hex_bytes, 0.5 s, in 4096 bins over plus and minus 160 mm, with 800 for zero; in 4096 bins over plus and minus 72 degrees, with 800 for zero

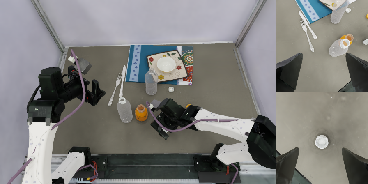R 91 900 324, -39 88 27, 61 2 79, 87. L -204 640 401, 54 46 70, 81 -5 -59, 87. Camera 959, -4 86 50, 100 5 0

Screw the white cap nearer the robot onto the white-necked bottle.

8018067FE8038037F9000800800800800800800000
